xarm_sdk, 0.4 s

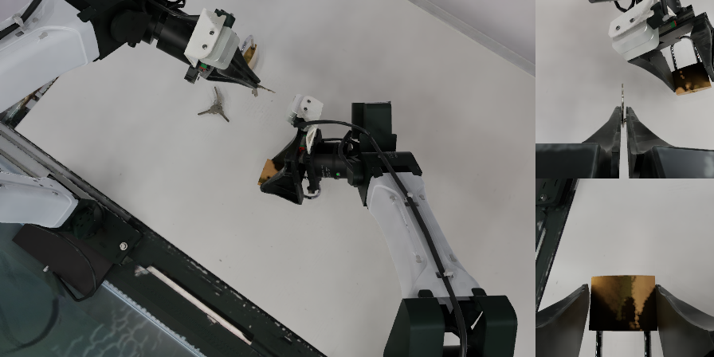R 262 67 80, -42 83 -36, 85 24 -46, 56. L 335 162 210, 23 -91 -36, -97 -17 -17, 1. Camera 142 3 749, 15 10 -98, 57 -82 1
right.set_servo_cartesian([262.4, 66.7, 80.3, -127.6, -54.3, 58.9])
right.set_gripper_position(577)
left.set_servo_cartesian([335.2, 161.7, 209.5, -154.5, -66.7, -103.5])
left.set_gripper_position(15)

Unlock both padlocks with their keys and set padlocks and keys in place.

right.set_servo_cartesian([285.7, 41.7, 144.6, -109.3, -44.7, 31.4])
right.set_gripper_position(156)
left.set_servo_cartesian([317.2, 133.2, 207.5, -133.5, -60.0, -136.7])
left.set_gripper_position(0)
